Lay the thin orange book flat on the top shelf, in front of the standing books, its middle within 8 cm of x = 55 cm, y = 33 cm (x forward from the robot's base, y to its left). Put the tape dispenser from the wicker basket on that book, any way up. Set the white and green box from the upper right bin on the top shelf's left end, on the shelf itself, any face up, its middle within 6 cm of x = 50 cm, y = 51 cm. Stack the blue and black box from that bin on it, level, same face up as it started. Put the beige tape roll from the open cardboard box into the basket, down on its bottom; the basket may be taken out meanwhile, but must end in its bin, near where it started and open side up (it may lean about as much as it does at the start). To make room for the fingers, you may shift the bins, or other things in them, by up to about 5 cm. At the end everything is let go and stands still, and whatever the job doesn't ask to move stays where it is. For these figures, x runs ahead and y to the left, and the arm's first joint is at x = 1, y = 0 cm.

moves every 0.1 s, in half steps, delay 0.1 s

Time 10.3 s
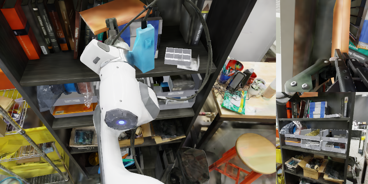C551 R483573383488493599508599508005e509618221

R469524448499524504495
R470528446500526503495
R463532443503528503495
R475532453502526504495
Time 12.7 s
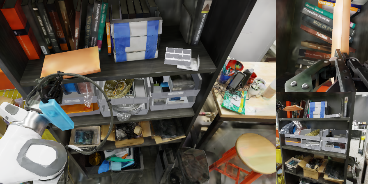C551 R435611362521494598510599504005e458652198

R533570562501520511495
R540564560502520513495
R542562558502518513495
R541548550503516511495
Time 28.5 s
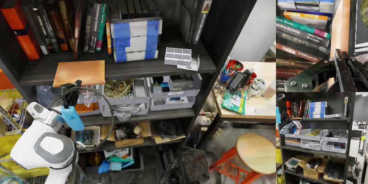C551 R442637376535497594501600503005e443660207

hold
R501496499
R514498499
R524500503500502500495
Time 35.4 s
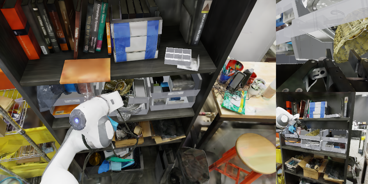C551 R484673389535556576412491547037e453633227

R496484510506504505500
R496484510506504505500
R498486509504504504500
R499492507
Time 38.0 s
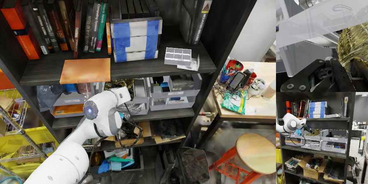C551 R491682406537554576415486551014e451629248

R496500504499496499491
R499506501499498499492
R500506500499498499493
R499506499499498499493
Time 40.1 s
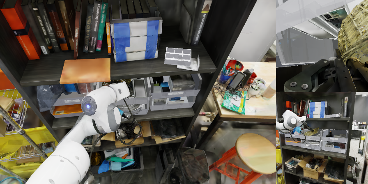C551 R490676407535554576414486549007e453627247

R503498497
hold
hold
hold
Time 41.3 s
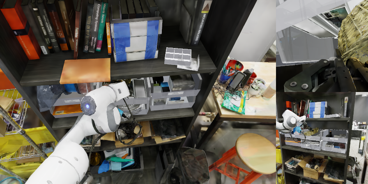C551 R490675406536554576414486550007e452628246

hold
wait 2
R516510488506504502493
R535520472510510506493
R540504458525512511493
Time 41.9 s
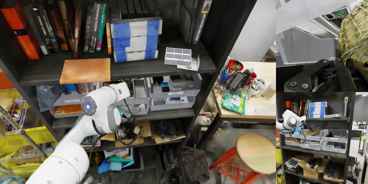C551 R491676406536554576415486550007e452628246

R537484450541512515493
R518446420542512519493
R504422391537510522493
R487418382522508520493
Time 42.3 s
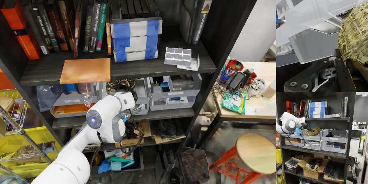C551 R497674399537545582419473552007e451630240

R476426385509504516493
R475444392498502514493
R484460419495502512493
R487470419492502509493
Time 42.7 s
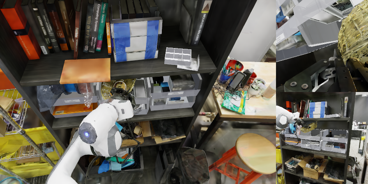C551 R493662384534543584421464550007e454636220

R488478417488500508493
R485478409483500507493
R487482421485498505493
R481480419486496504493
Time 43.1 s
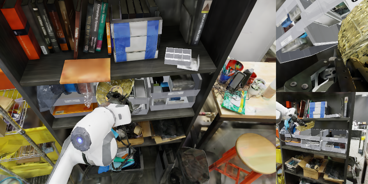C551 R491659374532549581423463552007e457642208

R480482418486496501493
R478480411485496502493
R483482426487498499493
R476478425489496501493
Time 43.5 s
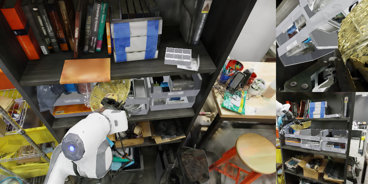C551 R486656361528556578423465553007e462651197

R472476427487496499493
R466472421486494501493
R472472435489496501493
R467466438489494501493
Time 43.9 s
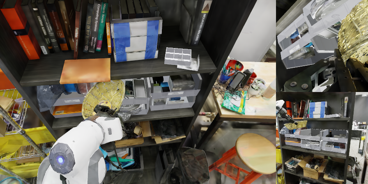C551 R480653350524561576422466552007e466658189

R461462441489494501493
R454456438489494501493
R463460448490496502493
R446440449492492503493
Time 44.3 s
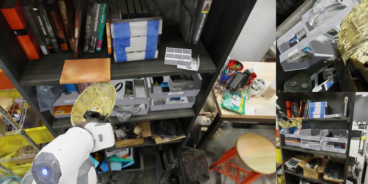C551 R472649340519564574419467549007e470662185

R430422449492490506493
R416402471492486509493
R408388495492484512493e528406538
R406390539492484515493
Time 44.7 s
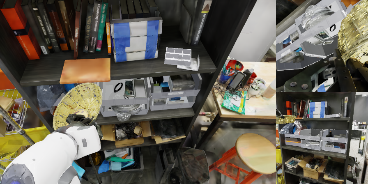C551 R463641333514565575417467544007e473663184

R405396574490486515493
R418418595487490515493
R428434608488494513493
R436446611491496510493
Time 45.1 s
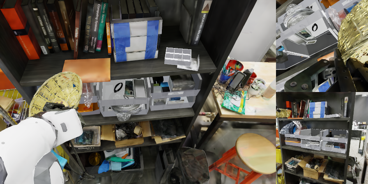C551 R447626336503566575413464535007e475649190

R454458593495500509493
R453464592496500507493
R452468593498500509493
R446468599499500507493
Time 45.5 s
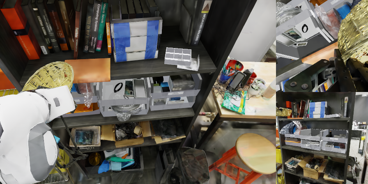C551 R439622347498568573413463532007e473638200

R458472589499502507493
R457476593499502507493
R455476599498500509493
R449478605498500509493
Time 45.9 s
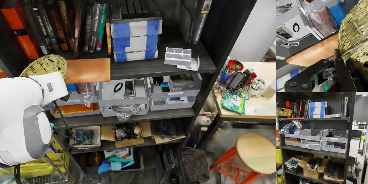C551 R432620356496569573412464530007e471632208

R460478593498502509493
R463486596498502506493
R466490593
R468492590499502504493
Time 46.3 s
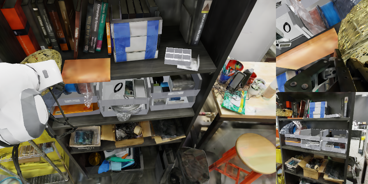C551 R425620366493570571411463528007e469627218

R478492579
R490498566500506503493
R499502555501508501493
R506504548501508501493
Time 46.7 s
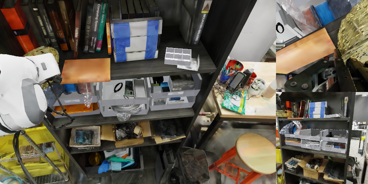C551 R420623373492571570410464526007e467624225

R508504542501508501493
R509502541503508503493
R511502539504510501493
R509504538506508502493
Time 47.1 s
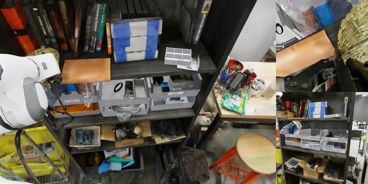C551 R419625375493571570410465526007e467624226

R506506535506508502493
R509508532506508502493
R512508529504508501528
R514506529503508503528
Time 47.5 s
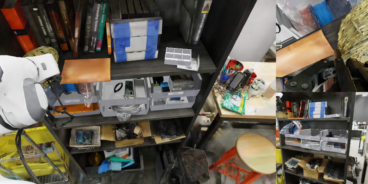C551 R418625376492570571410464526007e467624227

R517506526501508501527
R517502526503508503517
R517500526503508503507
R514502523501508501500
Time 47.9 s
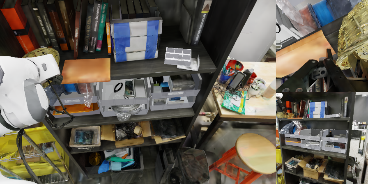C551 R418626377493570571410464526035e467624227

R509502516
R502500510
R497496503
R496494499
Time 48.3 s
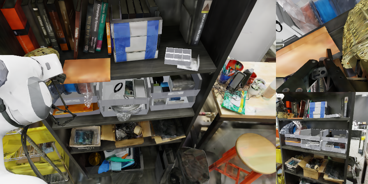C551 R420627380495569572411463529035e467623229

R496494496
R497494497
R499496499
hold
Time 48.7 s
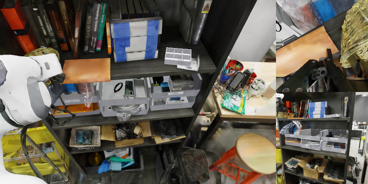C551 R420626380495569572412463528035e467623229

hold
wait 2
R497472479501498501500
R491444459504498501500
R486422450501494501540
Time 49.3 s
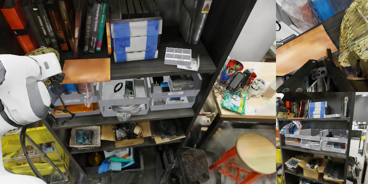C551 R419624380494568573411463528035e467623229

R482412442497492500540
R471430463490484494540
R463448491482476487533
R455472514475468480523
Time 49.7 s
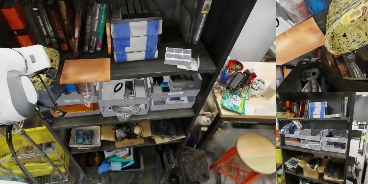C551 R416613373493569572410464526062e467622230

R452486533470464476513
R455494535470460476500
R456494531470458476500
R455500514474456475500
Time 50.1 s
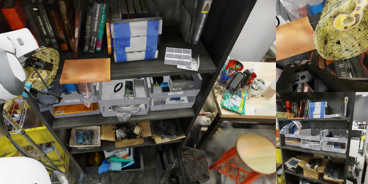C551 R411613376495577564405477520081e470618242

R456504501476458476500
R465502491483464483500
R474510487486472485500
R481516486488478487500
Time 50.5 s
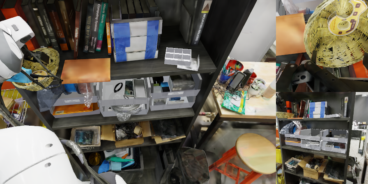C551 R405614379495584554401490506081e473616259

R484524485491480486500
R487528488491484486500
R488530489491484486500
R487532491491484486500
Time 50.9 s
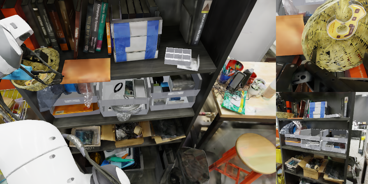C551 R404615378494587550400494500081e473616263

R487532491492484488500
R487526491494486489500
R485520490495488493500
R485518490495490493500
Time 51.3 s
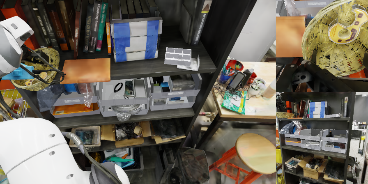C551 R404618378496588547400497496081e472617264

R485516490497490495500
R487516491497492495500
R487516491497492495500
R488514492498494496500
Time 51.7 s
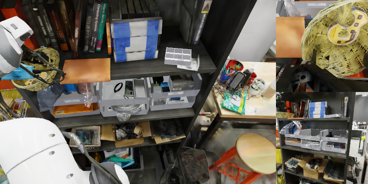C551 R403618378496589546400498494081e472617264

R491510498
R497506500
R502504504
R504502504
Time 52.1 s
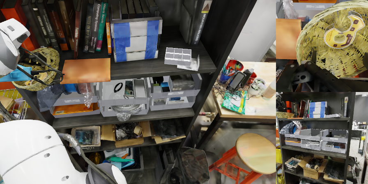C551 R402620376496589545400500492081e471617264

R504500504
hold
hold
hold
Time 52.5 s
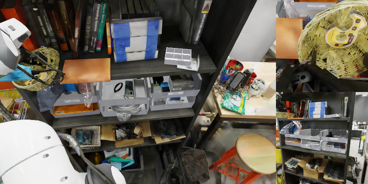C551 R402620377497589545400500492081e470617264

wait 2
R496528499493498499500
R490556499487496497500
R490572502483494495500
R490576505484494497500
